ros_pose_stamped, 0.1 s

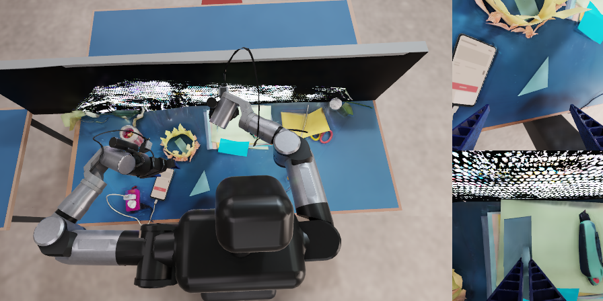R 553 17 148, 45 1 -89, -1 -100 -1, 8. L 284 269 171, 8 -42 -90, 18 -89 43, 102. Camera 47 25 1209, 29 0 -96, -4 -100 -1
right_pose: {position: {x: 0.5534, y: 0.0172, z: 0.1479}, orientation: {x: -0.972, y: 0.005, z: -0.234, w: 0.005}}
right_gripper: {position: 0.0084}
left_pose: {position: {x: 0.2836, y: 0.2693, z: 0.1705}, orientation: {x: 0.971, y: 0.099, z: 0.021, w: 0.218}}
left_gripper: {position: 0.1025}

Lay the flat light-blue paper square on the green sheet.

right_pose: {position: {x: 0.5558, y: -0.0043, z: 0.1248}, orientation: {x: -0.972, y: 0.007, z: -0.233, w: 0.000}}
right_gripper: {position: 0.0000}
left_gripper: {position: 0.1034}
